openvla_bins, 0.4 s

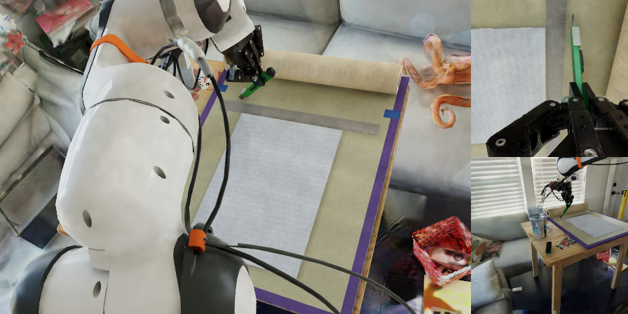R 46 -153 844, 41 47 78, 32 -88 36, 8. Camera 724, -22 -52 -82

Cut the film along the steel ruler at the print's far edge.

130 128 128 127 128 128 1
